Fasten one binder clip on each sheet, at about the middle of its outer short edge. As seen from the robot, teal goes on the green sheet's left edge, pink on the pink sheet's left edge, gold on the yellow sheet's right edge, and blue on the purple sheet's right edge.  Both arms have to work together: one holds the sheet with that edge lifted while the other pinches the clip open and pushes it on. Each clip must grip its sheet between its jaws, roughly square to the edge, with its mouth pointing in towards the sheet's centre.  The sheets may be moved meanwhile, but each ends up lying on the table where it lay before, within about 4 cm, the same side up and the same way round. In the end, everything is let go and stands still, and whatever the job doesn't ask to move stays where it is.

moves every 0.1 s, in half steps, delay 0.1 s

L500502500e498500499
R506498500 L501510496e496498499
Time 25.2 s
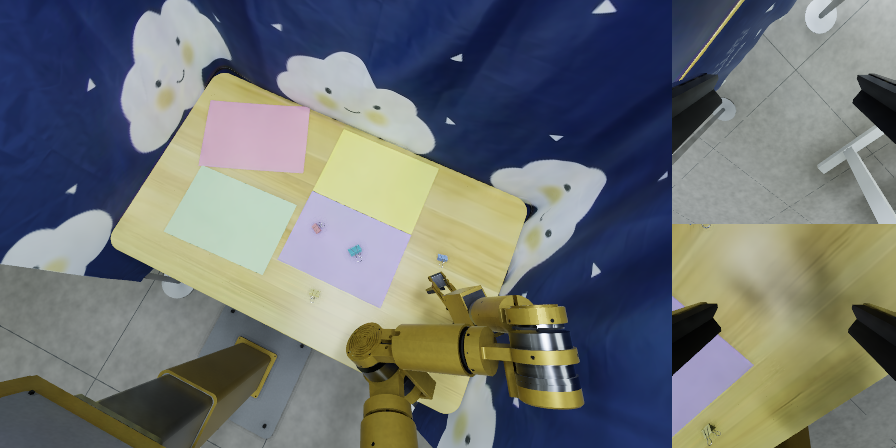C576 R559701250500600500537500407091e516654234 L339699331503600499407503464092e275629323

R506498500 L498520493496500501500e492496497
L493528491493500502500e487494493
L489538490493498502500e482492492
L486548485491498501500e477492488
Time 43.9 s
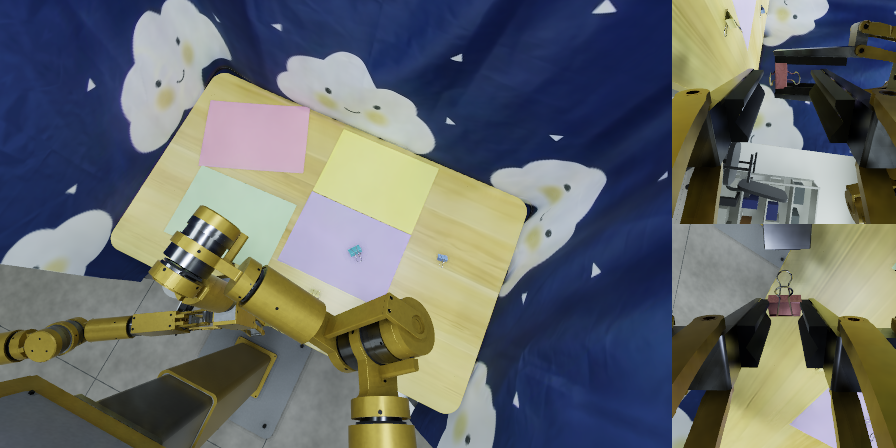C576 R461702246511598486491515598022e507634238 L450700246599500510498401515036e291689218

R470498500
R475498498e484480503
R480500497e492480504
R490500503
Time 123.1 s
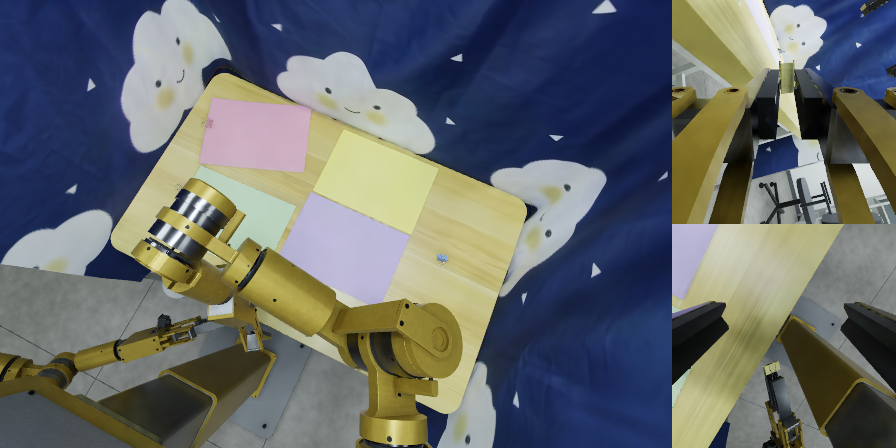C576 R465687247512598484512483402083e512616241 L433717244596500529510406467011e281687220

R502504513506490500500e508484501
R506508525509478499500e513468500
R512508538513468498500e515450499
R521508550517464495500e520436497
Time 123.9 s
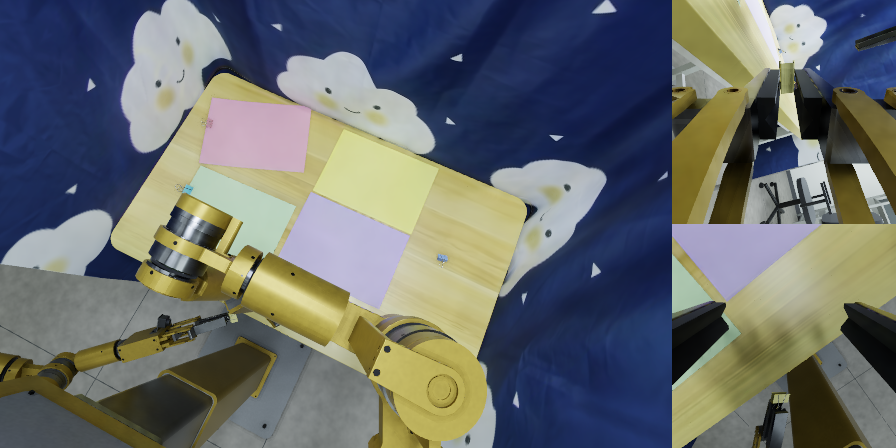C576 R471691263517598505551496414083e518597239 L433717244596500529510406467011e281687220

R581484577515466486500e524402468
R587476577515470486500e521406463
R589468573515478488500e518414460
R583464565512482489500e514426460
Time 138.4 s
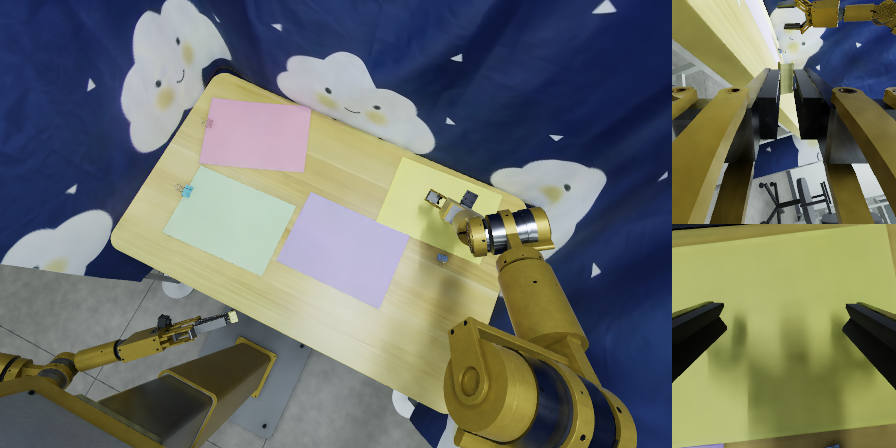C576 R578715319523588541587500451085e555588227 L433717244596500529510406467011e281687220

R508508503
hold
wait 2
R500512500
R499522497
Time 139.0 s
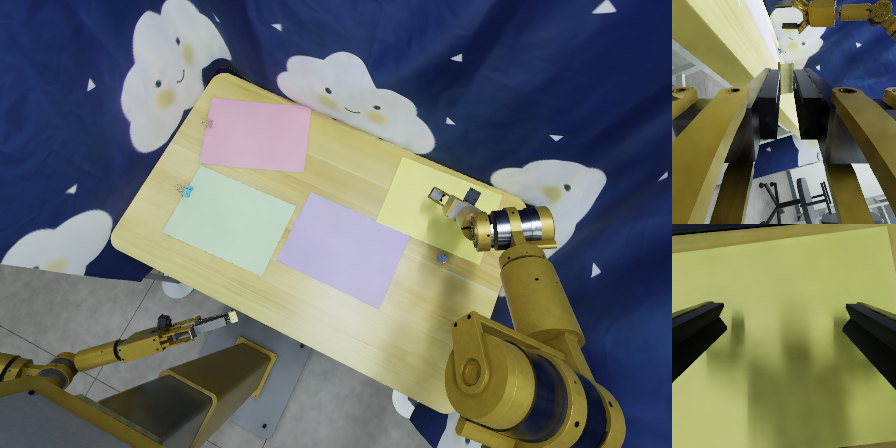C576 R580717320523589540587500450085e556592228 L433717244596500529510406467011e281687220

R498534495
R498538495
R498536495
R499530497
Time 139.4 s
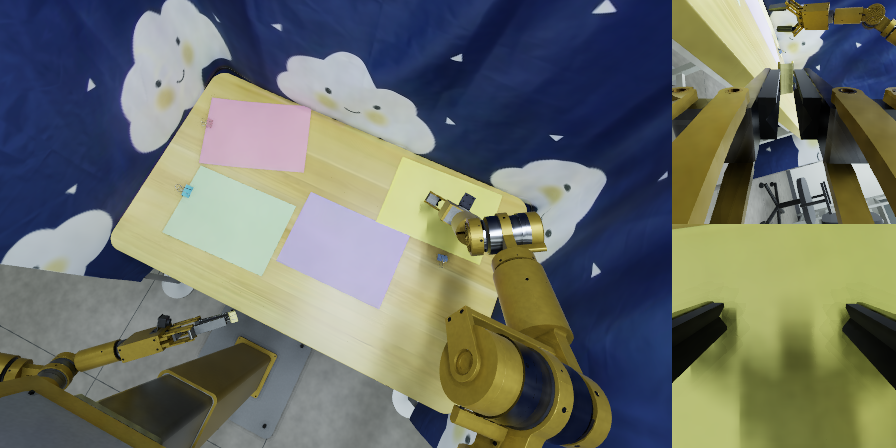C576 R579724319523589540587500450085e556596229 L433717244596500529510406467011e281687220

R499522497
R499514497
R500510500
R500508500
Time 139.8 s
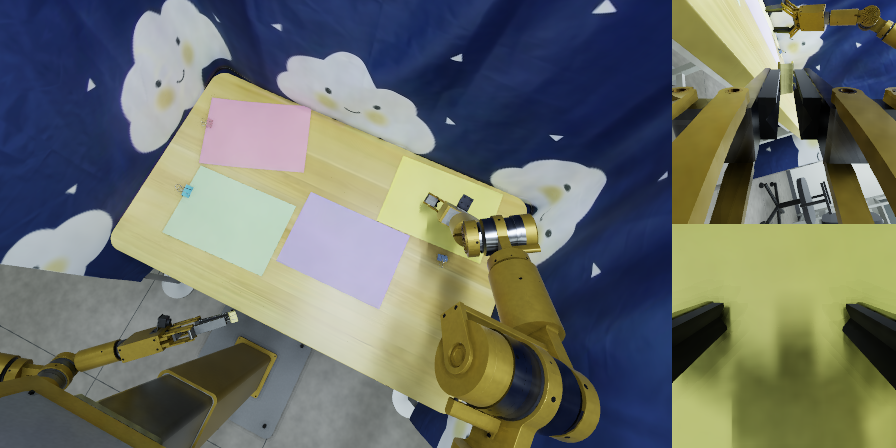C576 R580726320523588541586501450085e556598230 L433717244596500529510406467011e281687220

R498506499
R499504497
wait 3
R503504497500506500500
R506506494500510500500
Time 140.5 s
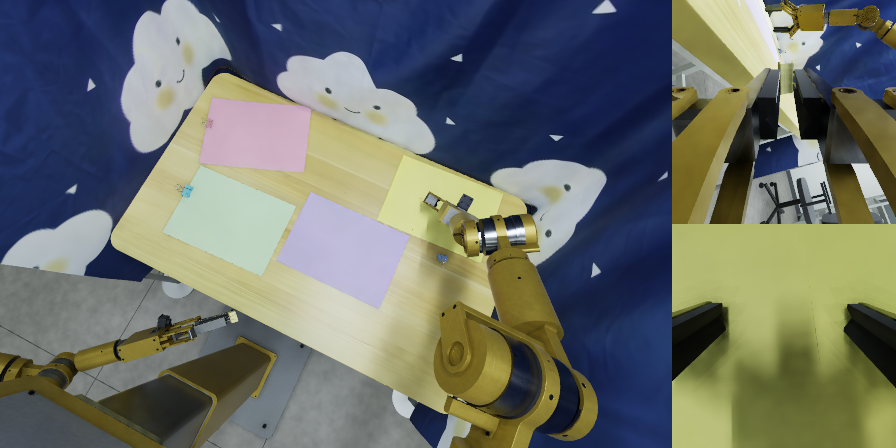C576 R580726321524588541586501449086e555599230 L433717244596500529510406467011e281687220

R510506491498510499500
R512506489498512499500
R512504489500512500500
R510504491500512500500
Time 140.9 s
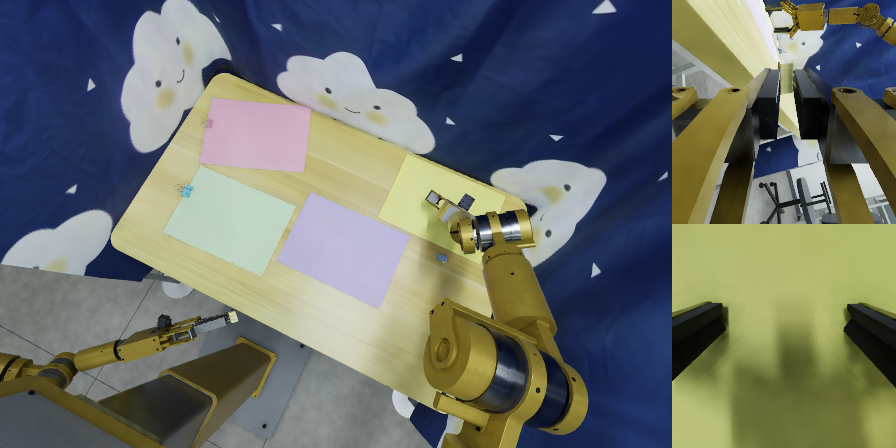C576 R581726320527588540582501443086e554599231 L433717244596500529510406467011e281687220

R508504490499510502500
R505504491499506502500
R507504492500508500500
R507504492498510499500
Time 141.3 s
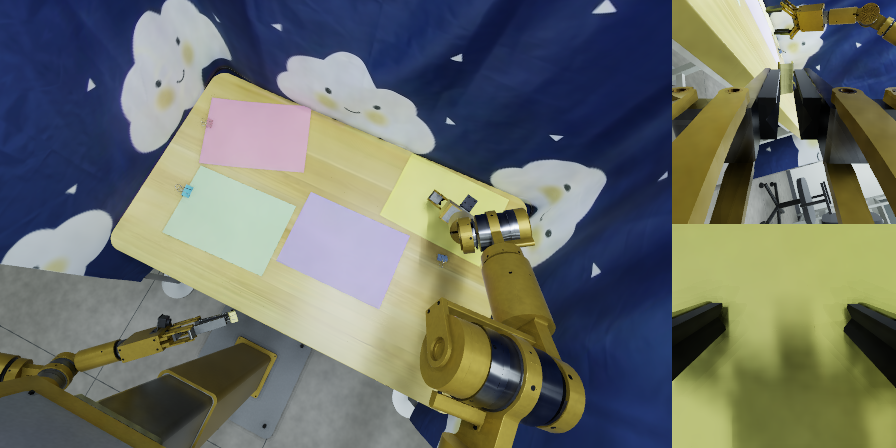C576 R583726319529588539579501438086e553599232 L433717244596500529510406467011e281687220

R505504491497508501500
R505504493499506502500
R505504491500506500500
R505504491500506500500
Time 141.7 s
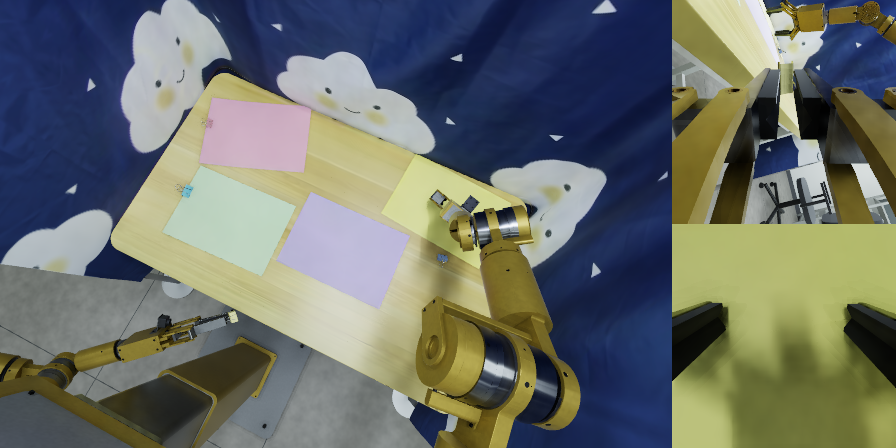C576 R584726318531588537576501435086e552599232 L433717244596500529510406467011e281687220

R505504493500506500500
R505504493500506500500
R505504493497506501500
R505504493497506501500
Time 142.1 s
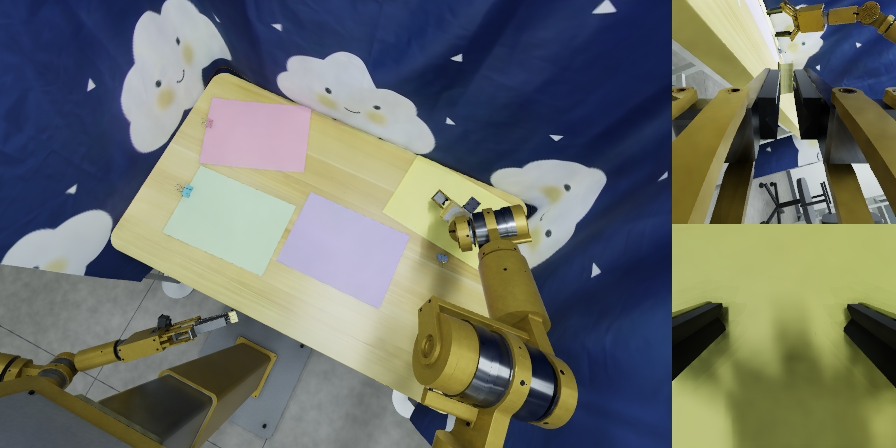C576 R585726318532588535574500432086e551599233 L433717244596500529510406467011e281687220

R504504495
R503504492500506500500
R505504493500506500500
R505506493500506500500
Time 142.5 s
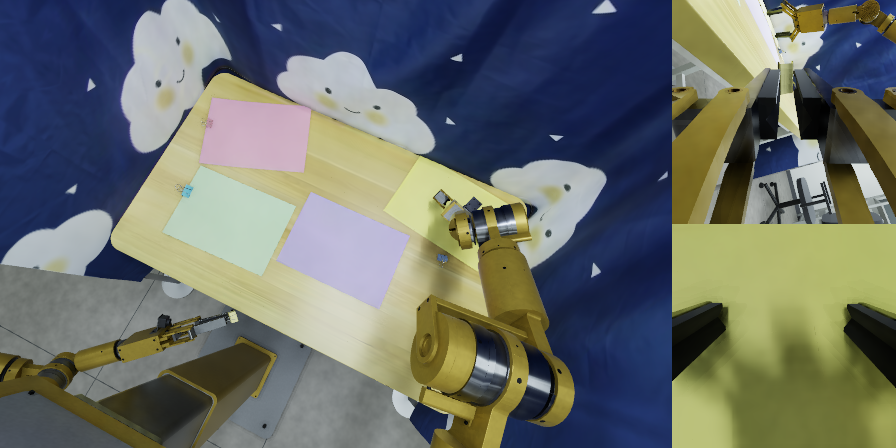C576 R586726317533588535572501430086e551599233 L433717244596500529510406467011e281687220

R505504493500506500500
R503504492
R500504494
R499504496
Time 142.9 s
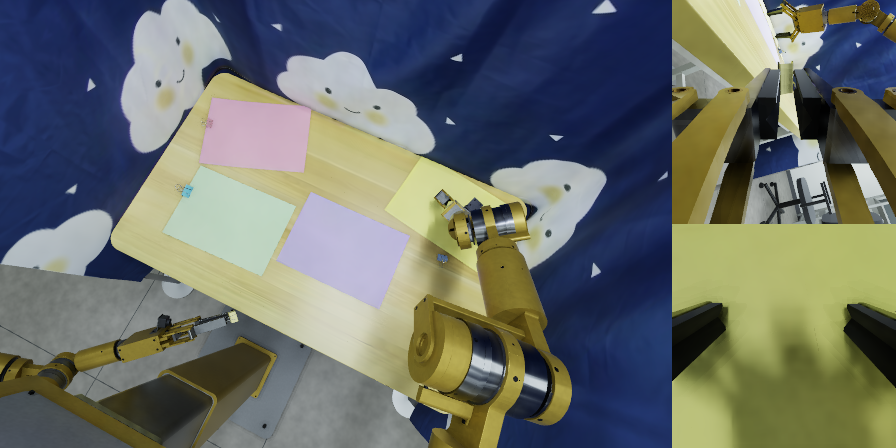C576 R587726317534588534570501429086e550599233 L433717244596500529510406467011e281687220

R501504496
R499504496
R499504496
R499504496
R499504496
R499504496
R499504496
R499504496
R499504496
R499504496
R499504496
R499500496
R501496496
R501488496
R501480498
R500470500500502500460
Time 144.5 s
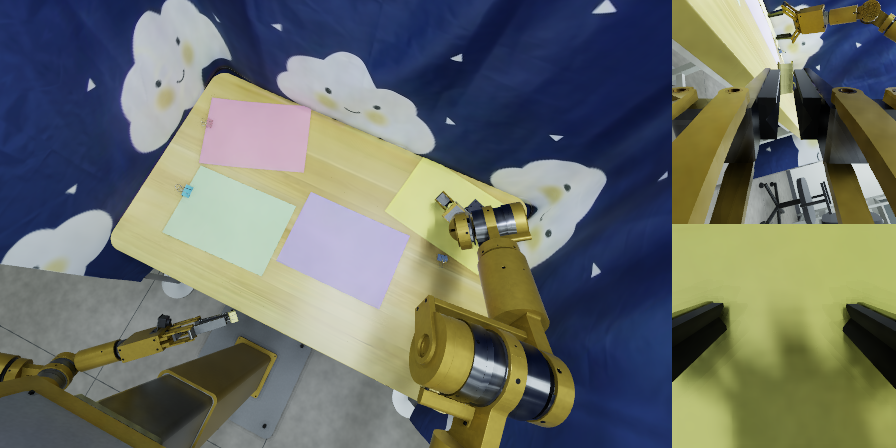C576 R587726315534588533570500428085e550598233 L433717244596500529510406467011e281687220

R501464503500500500460
R499444502500496500460
R498426499500494500474
R494436498496484499491
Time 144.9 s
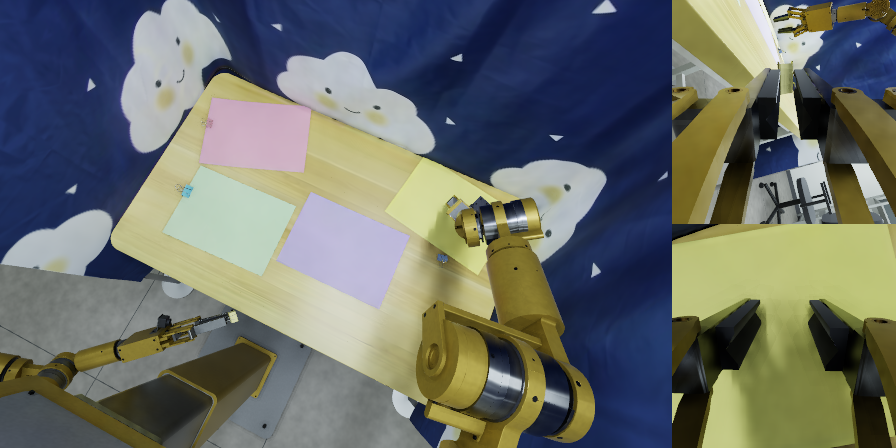C576 R587715314533589532571499429030e552591230 L433717244596500529510406467011e281687220

R489456496492474497500
R479480486486456497500
R472492482482440496500
R470500477480436495500
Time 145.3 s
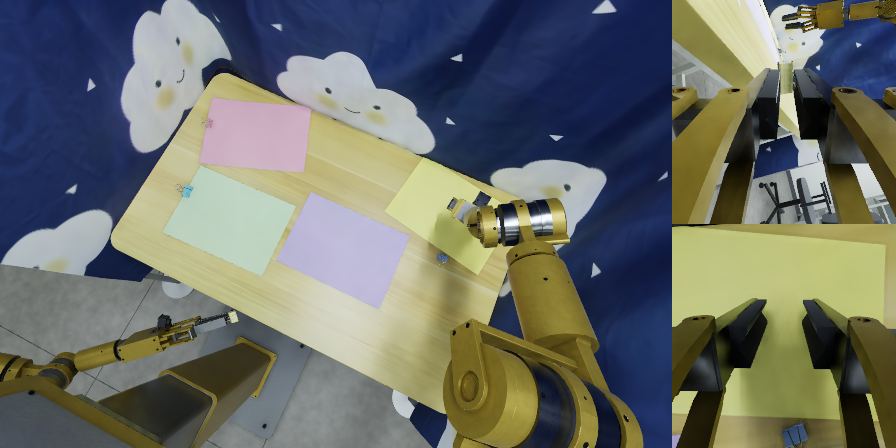C576 R582710312525591532590490458028e556586226 L433717244596500529510406467011e281687220

R470502477480434495500
R470504477480434495500
R470504477479436495500
R468504476479434495500
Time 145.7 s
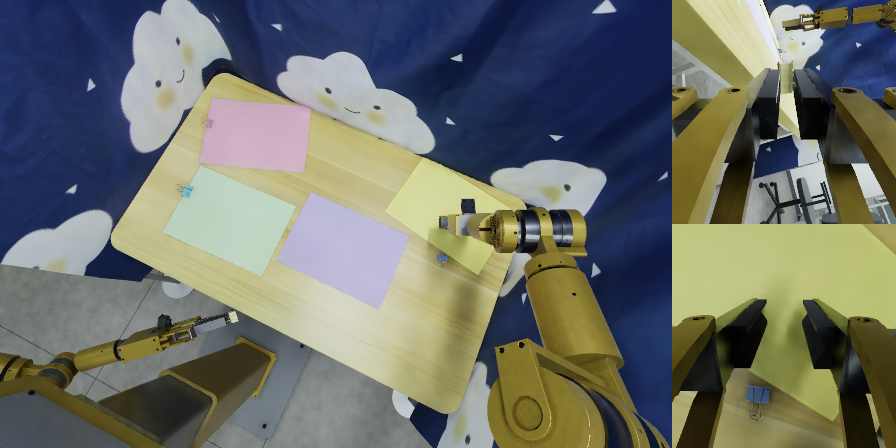C576 R576711306515595527598483505028e561587222 L433717244596500529510406467011e281687220

R467504478480434495500
R471504479482442496500
R474504483482448496500
R474506483482446496500
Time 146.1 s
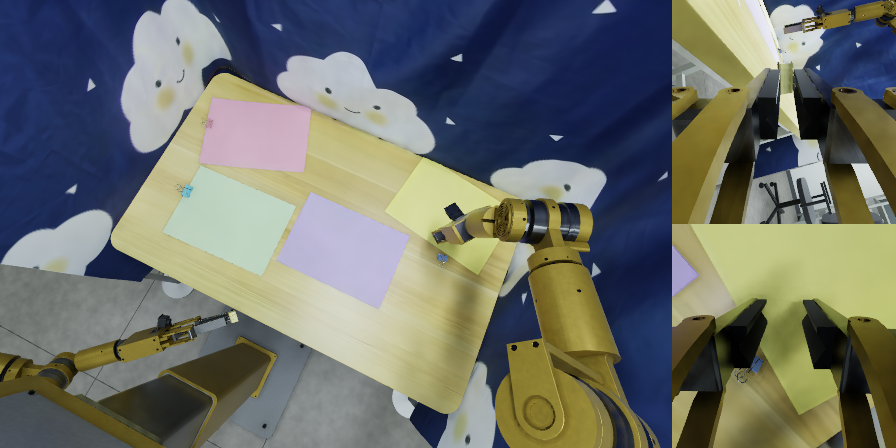C576 R570712301508598518584484552028e562590223 L433717244596500529510406467011e281687220

R470506483482442496500
R476504485486456497500
R482504492491472497500
R492502497496486499500
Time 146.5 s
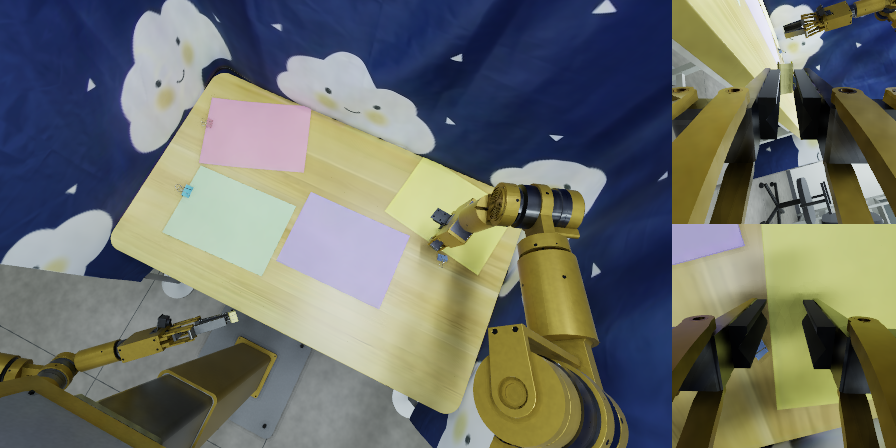C576 R565713297506599509560489580028e559593226 L433717244596500529510406467011e281687220

hold
hold
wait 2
R501512498
R499526497
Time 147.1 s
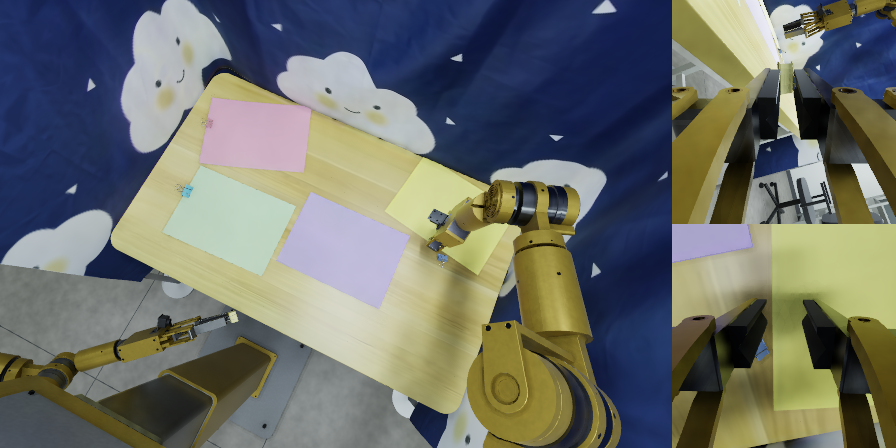C576 R564713297506600508556490582028e558595227 L433717244596500529510406467011e281687220

R498540495
R498550493498502499500
R500540494
R499528496
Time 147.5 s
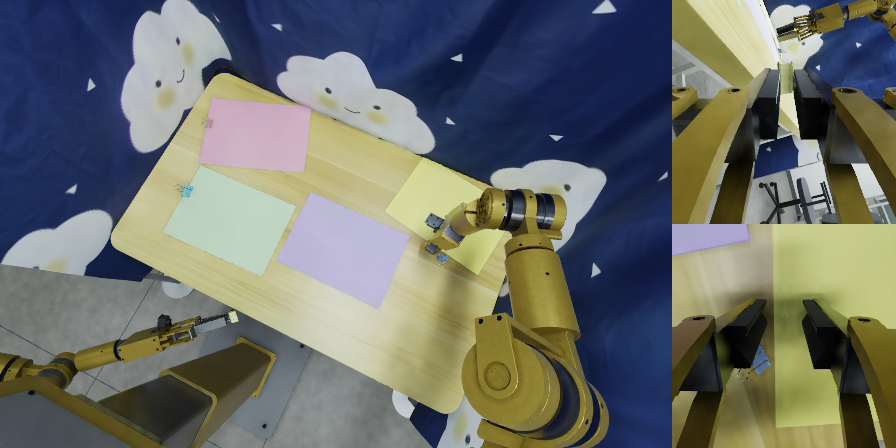C576 R564722296506600507557491582028e558598228 L433717244596500529510406467011e281687220

R499518497
R499514497
R500506500
R500504500
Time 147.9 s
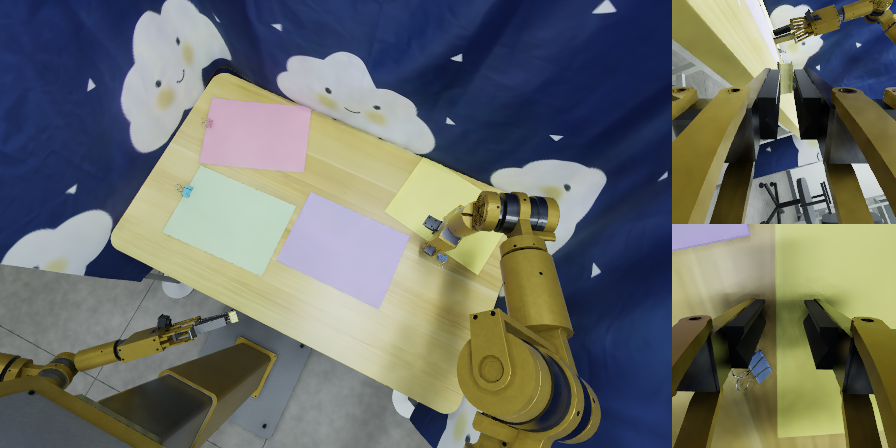C576 R564724296506600508557490582031e558600228 L433717244596500529510406467011e281687220

R500504500500502500476
R500504500500502500476
R502502507502502501485
R500500500500500500500
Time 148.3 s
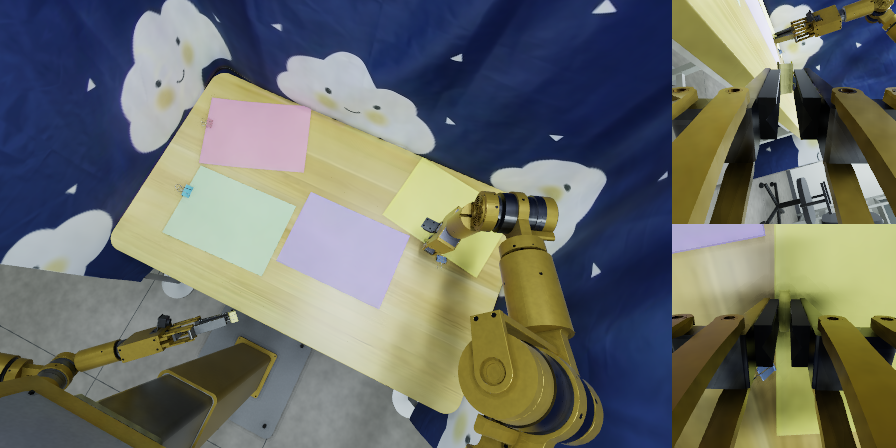C576 R563723295505600507556491582008e558599228 L433717244596500529510406467011e281687220

R500500500500500500500
R502500507
hold
hold
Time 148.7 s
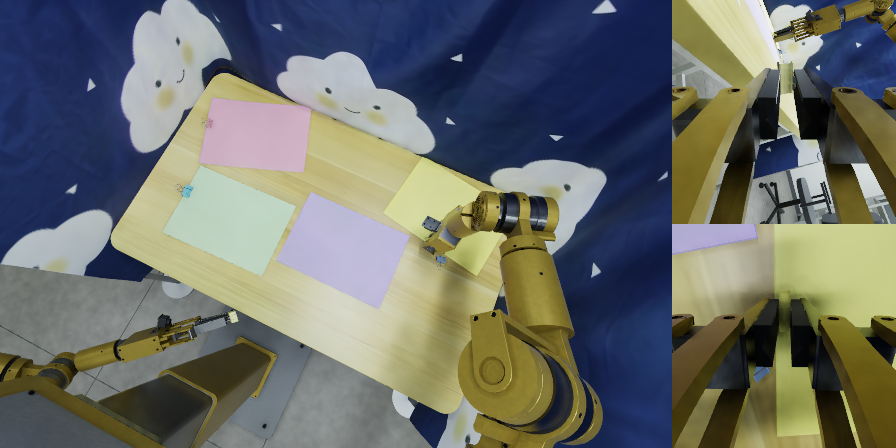C576 R563723296505600507556491582009e558599228 L433717244596500529510406467010e281687220

hold
R506490506503502499500
R511480512
R514450515503502497500
R513424517505500498500
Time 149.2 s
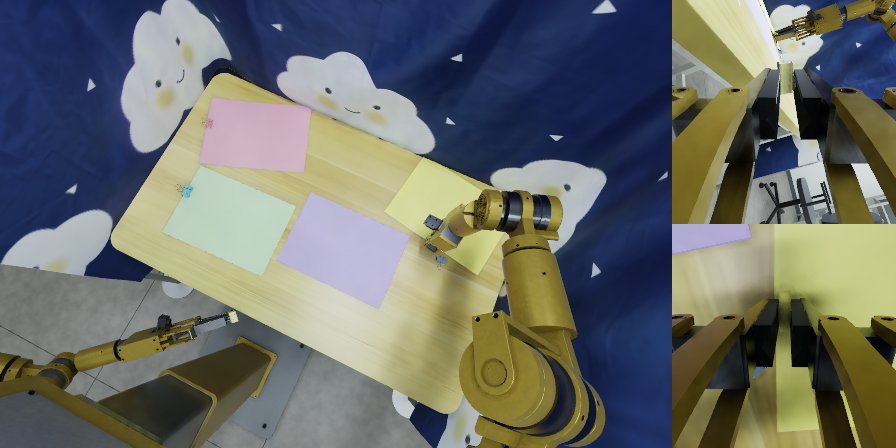C576 R565719297506599508558490581009e558596228 L433717244596500529510406467010e281687220

R512402521507500498500
R514396522506500496500
R514396522508500494500
R510398520508500494500
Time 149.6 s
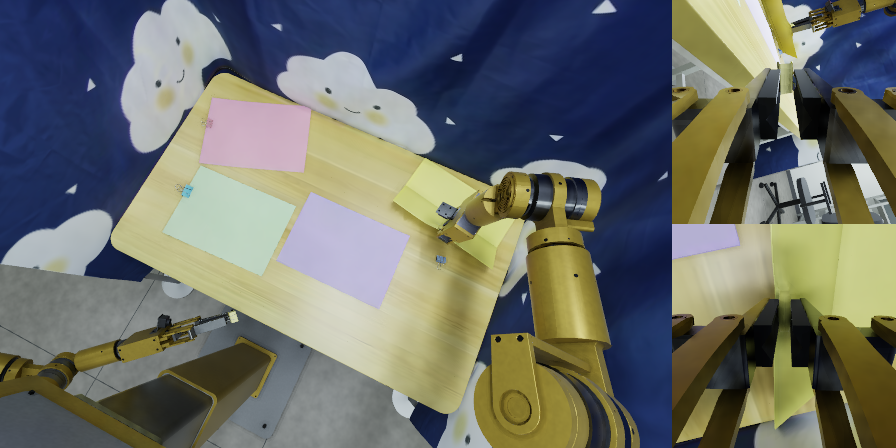C576 R568699301509599513557484580009e557586225 L433717244596500529510406467010e281687220

R511398517508500494500
R507402515510500495500
R506402513510500495500
R505402510508502494500
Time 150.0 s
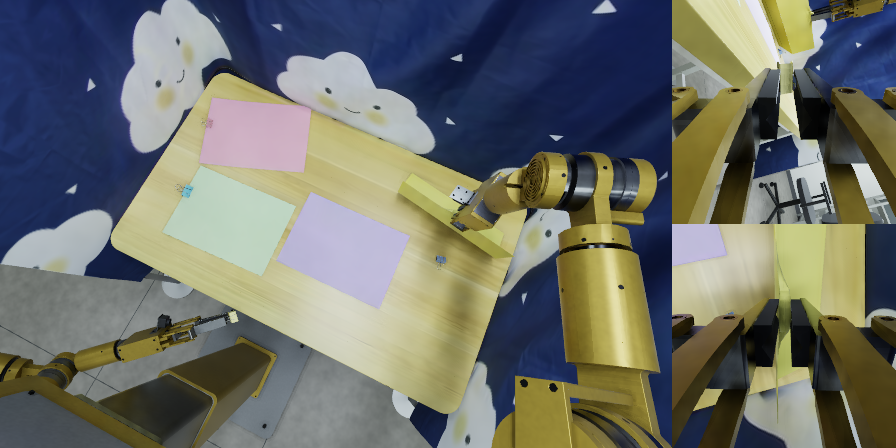C576 R569682303512598518557479579009e556577221 L433717244596500529510406467010e281687220

R499406502506510494500
R491410495506514496500
R481430483503522499500
R474450472497530501500
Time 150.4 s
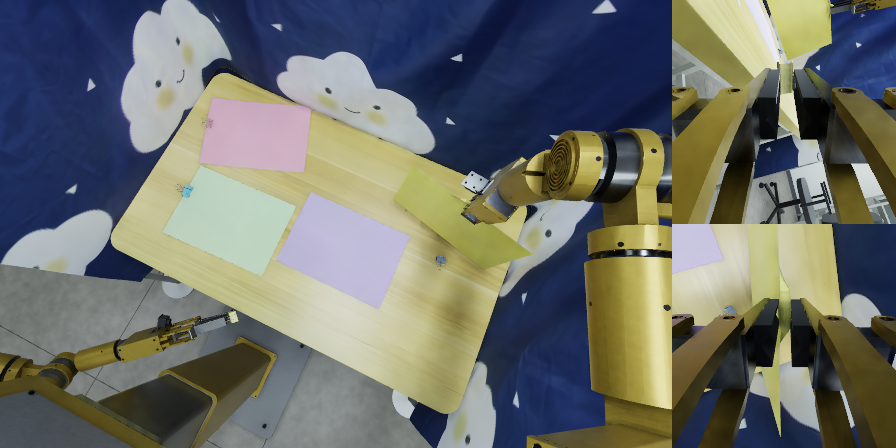C576 R569664302517597520564474573009e553568217 L433717244596500529510406467010e281687220

R461474459494536506500
R452490449492542510500
R448496437492550512500
R443496431491556514500
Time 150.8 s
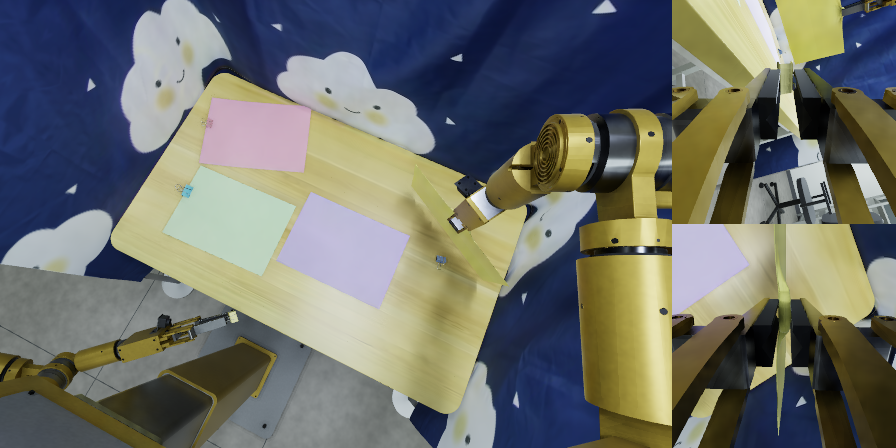C576 R560659292516598510584481550009e548563216 L433717244596500529510406467010e281687220

R442496431493556514500
R442498431497556516500
R441496426499556510500
R442494425500556506500
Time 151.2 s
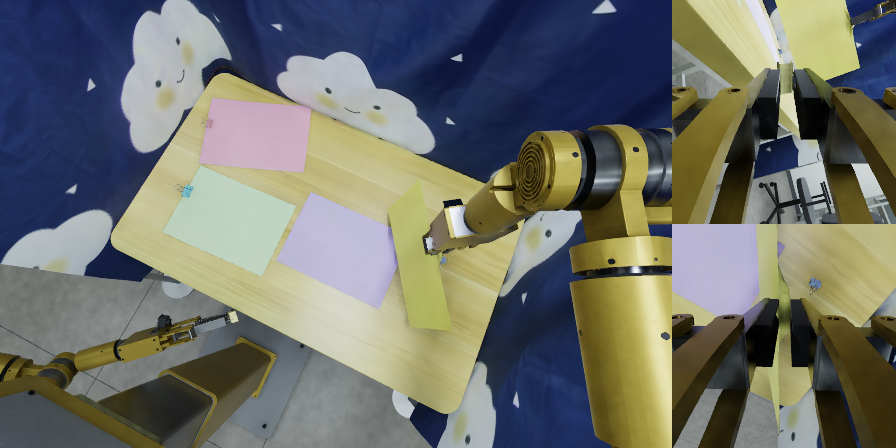C576 R546660275506600500600494503009e548557210 L433717244596500529510406467010e281687220

R439494426499556502500e504464453
R439496426499556497500e496468458
R434496428498554493500
R437494427496554488500
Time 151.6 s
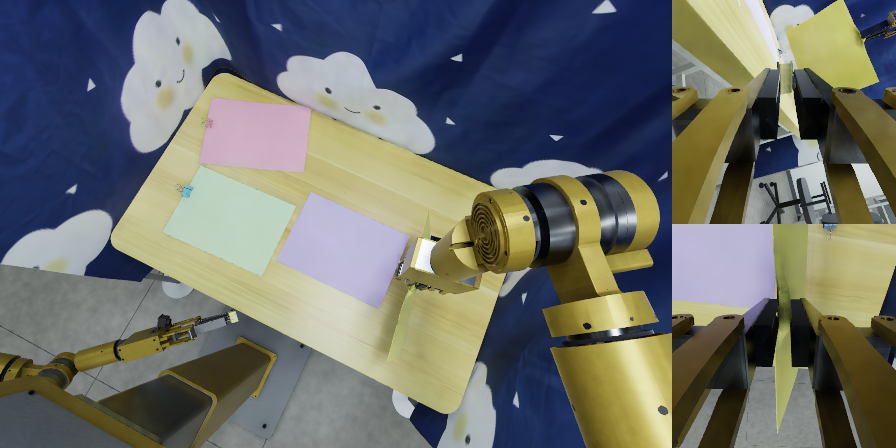C576 R535659261506600497593493465009e547550203 L433717244596500529510406467010e281687220

R437496427491554484500
R438498430488554481500e438490519
R437498431483554481500e449506531
R432500434484552486500
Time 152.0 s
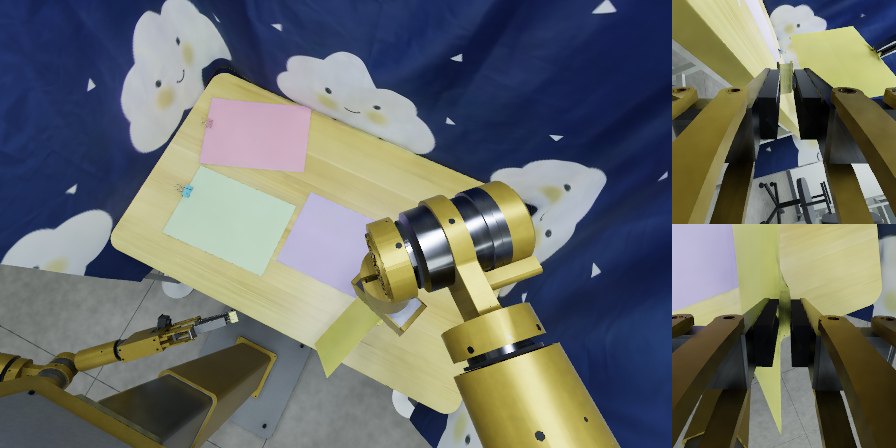C576 R521659246514598485568479429009e535546203 L433717244596500529510406467010e281687220

R444504442485546488500
R452506449484540490500e482522534
R460520463486534493500e503532541
R462532474488526498500
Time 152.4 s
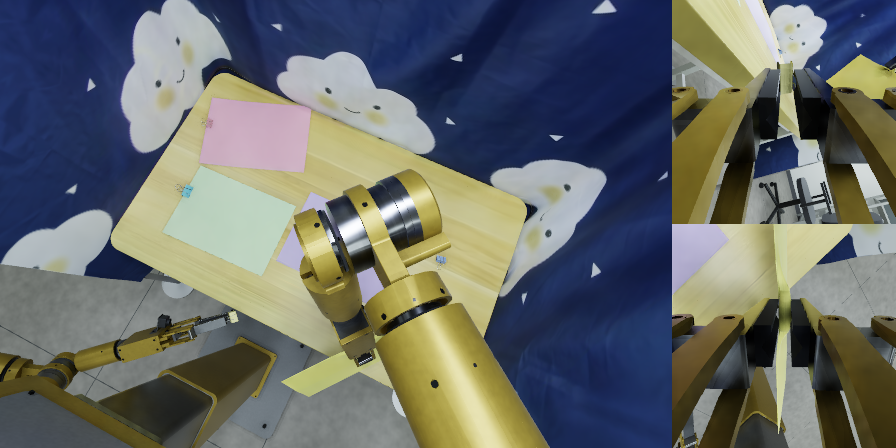C576 R508660233514594468536465413009e527549210 L433717244596500529510406467010e281687220

R472542490492520499500
R476548502496514499500
R479542522502506501500e517542538
R480534540506500502500e522544535
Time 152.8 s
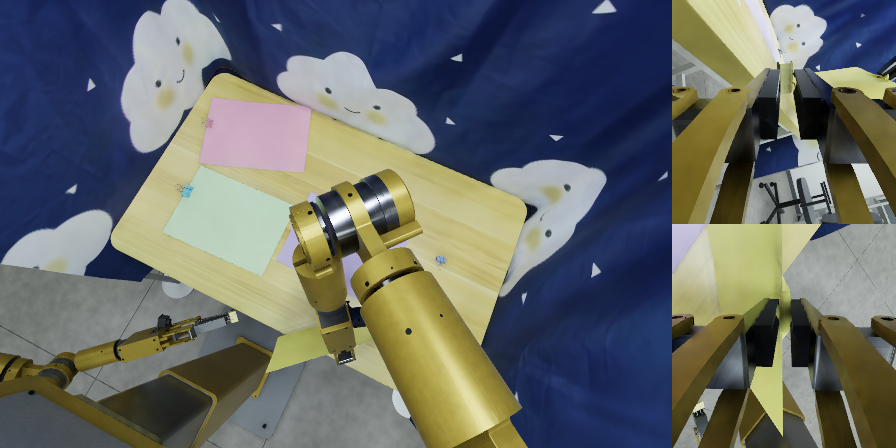C576 R504668233511593464526462411009e527554216 L433717244596500529510406467010e281687220

R466524554508500507500
R465516564511500506500
R460514573513500505500
R455514573516500503500e486532527
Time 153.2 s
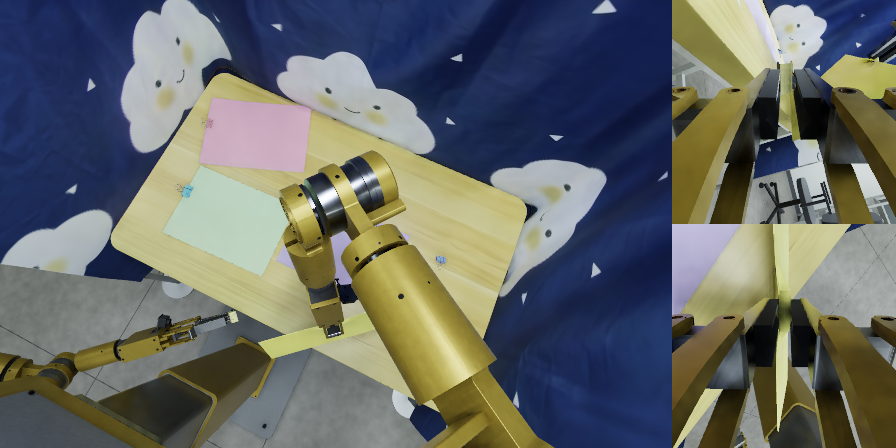C576 R498672245508595471526470408009e527561222 L433717244596500529510406467010e281687220

R450520571516500503500e484538528
R443524567513498507500
R448534552509498503500
R451542536508500503500
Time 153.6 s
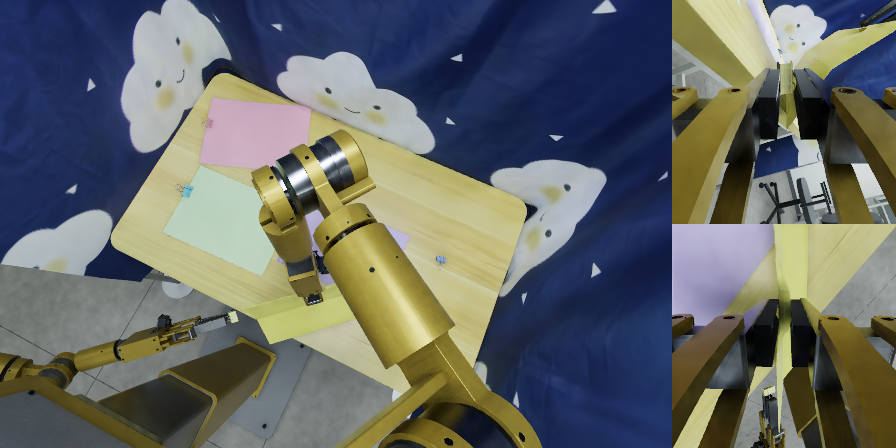C576 R488677260505598481527480406009e523567227 L433717244596500529510406467010e281687220

R461548514
R469550498
R479538493
R488524492
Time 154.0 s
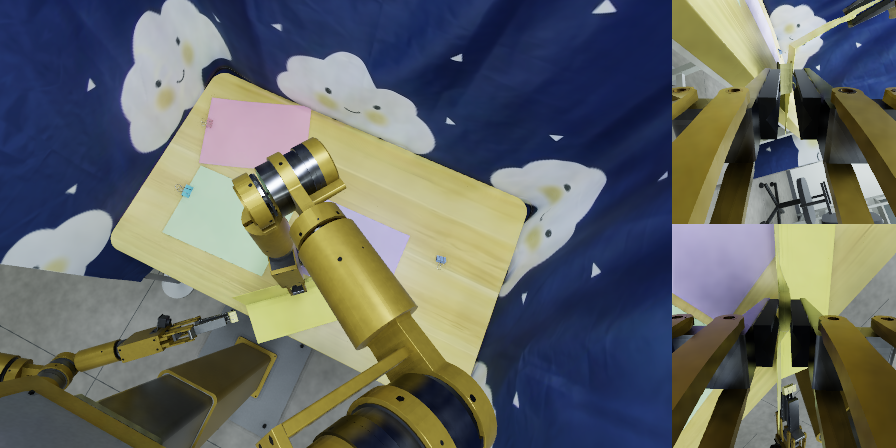C576 R480686264504599485527484405009e519572231 L433717244596500529510406467010e281687220

R495510496e509512505
Re509508503
R496500499
hold
